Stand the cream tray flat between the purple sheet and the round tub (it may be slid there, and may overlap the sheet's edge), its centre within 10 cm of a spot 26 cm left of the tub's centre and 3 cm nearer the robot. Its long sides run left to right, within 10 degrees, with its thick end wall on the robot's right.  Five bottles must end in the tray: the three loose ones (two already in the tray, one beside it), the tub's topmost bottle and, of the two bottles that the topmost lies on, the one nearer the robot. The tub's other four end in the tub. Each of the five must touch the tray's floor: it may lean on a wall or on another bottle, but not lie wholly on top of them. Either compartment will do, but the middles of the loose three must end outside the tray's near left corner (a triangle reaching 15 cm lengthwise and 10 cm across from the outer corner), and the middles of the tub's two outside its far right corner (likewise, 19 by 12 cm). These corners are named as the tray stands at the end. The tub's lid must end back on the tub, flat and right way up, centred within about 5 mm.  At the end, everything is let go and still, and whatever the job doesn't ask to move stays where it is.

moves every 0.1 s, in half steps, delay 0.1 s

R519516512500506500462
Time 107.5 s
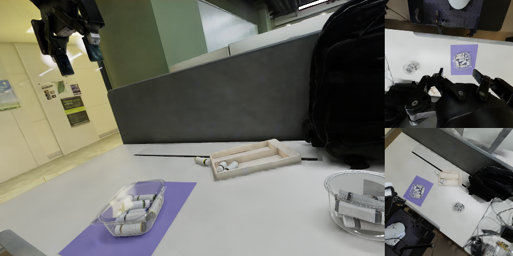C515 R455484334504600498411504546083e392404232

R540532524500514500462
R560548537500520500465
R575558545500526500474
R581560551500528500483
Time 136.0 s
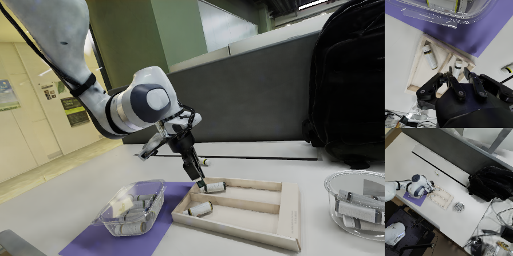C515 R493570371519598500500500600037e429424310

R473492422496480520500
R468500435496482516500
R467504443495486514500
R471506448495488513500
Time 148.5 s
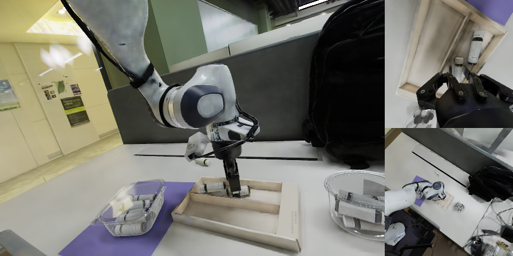C515 R514580363500600500509500600036e451434307

R502496498
hold
R500472500498504500500
R498446500498506500500
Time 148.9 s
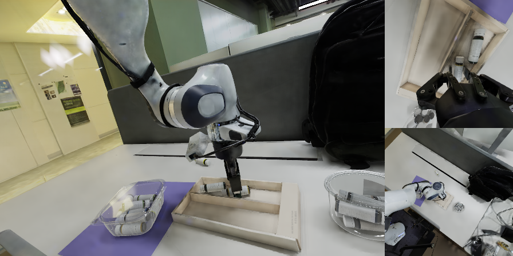C515 R515580363500600500510500600036e451434307

R489430529498520502512
R473422555498534504512
R461440576498538504510
R458464590498536504500
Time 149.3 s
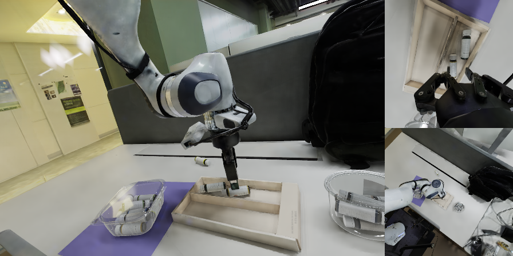C515 R515572368502600501520499598047e447431307

R459486594499534506500
R474500565497524506500
R482510566497524506500
R487514572497526506500
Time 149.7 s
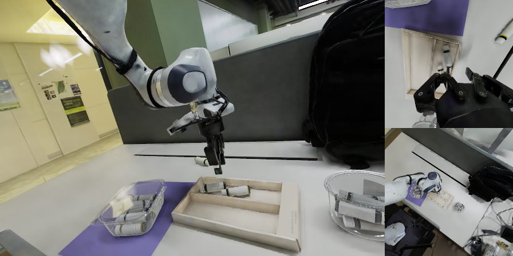C515 R508567380502600501535498594048e442431310

R482514586497530506500
R485514572498522504500
R483514578498522504500
R481514580496526504500
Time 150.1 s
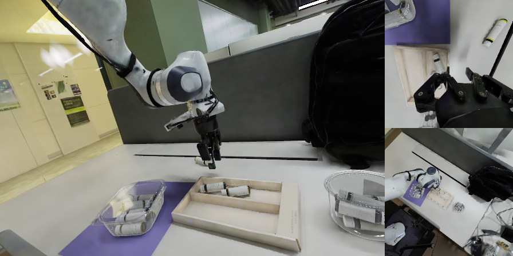C515 R505567391502600501547498588048e440435315

R478512590497530506500
R475512601497532506500
R474514605499532506500
R474516605498532504500
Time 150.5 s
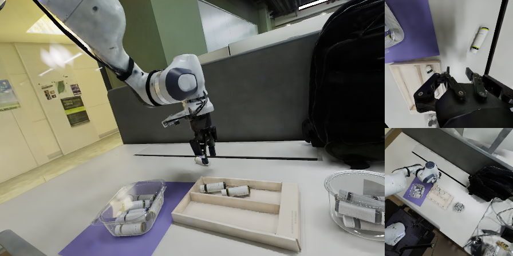C515 R501567401502600501558498581048e438440319

R477518601498530504500
R480520590496526504500
R485520578496522504500
R490520565497518506500
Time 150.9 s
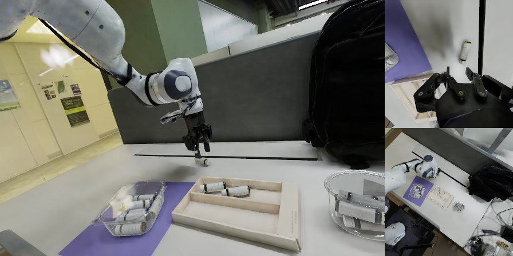C515 R497567415502600501569498572048e436448324

R493518553499514506500
R494516543499510506500
R495518533498510504500
R494520527496508504500
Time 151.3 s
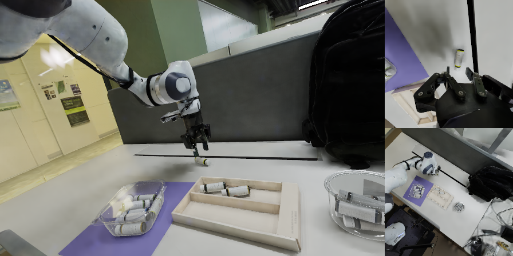C515 R495568422502600501574498567048e436454327

R492522525497508506500
R492522523497508506500
R492522523499508506500
R494522519499508506500
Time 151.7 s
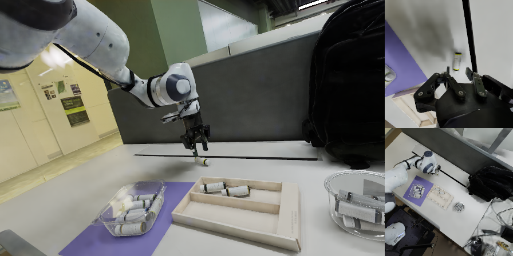C515 R495569424502600501576498565048e437458328

R495518514499506506500
R495514509499504506500
R497510506498502504500
R496508504497502506500
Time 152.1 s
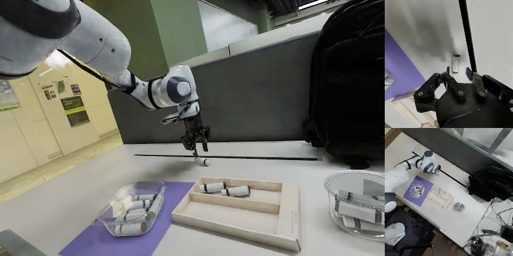C515 R495571426502600501578498563048e437461329

R496508504497502506500
R494508503497500506500
R496508504
R500506504
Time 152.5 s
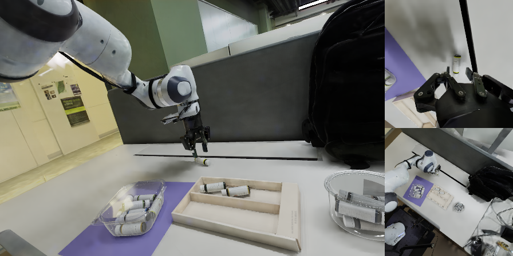C515 R494571426501600500578500563048e437462329

R502502504
hold
hold
hold
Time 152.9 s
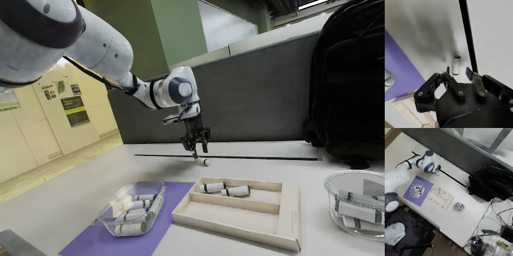C515 R494572427500600499578501563048e438465329

hold
R496500498
R496500498
R496500498
R496500498
R496500498
R496500498
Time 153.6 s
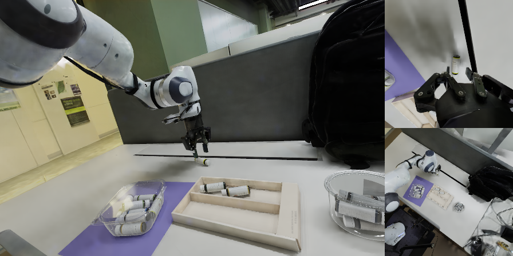C515 R494572427500600499578501563048e438465329

hold
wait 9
R502510500
R504520500
R506528499502502500500
